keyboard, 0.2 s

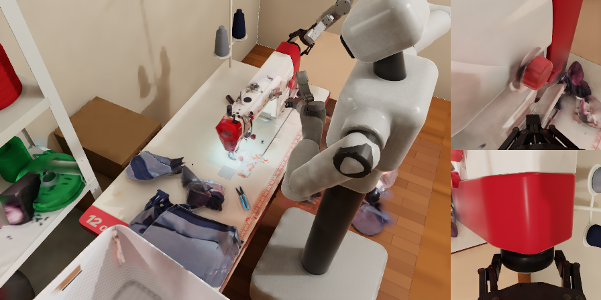R 290 883 1338, -59 80 13, -71 -58 39, 72. L 264 1014 1158, -19 48 86, 97 -1 23, 0. Camera 1080, 0 75 66, 100 1 0

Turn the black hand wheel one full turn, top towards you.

R> f1 i1 j2 x8 L> a1
